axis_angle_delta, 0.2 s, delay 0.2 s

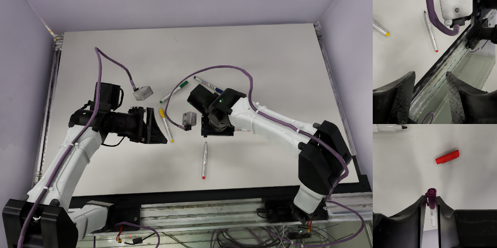R 268 -95 84, 12 -5 -99, 99 -7 12, 13. L 226 127 160, 12 -78 -61, -36 -61 71, 48. Camera -9 60 884, 36 -2 -93, -5 -100 1

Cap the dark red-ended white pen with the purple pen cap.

right position: 0.9 -2.1 -1.6; rotation: -0.30 0.28 0.91 50.1; gripper: 0.0
left position: 0.2 0.0 -0.1; rotation: 0.57 0.79 0.22 0.4; gripper: 4.8
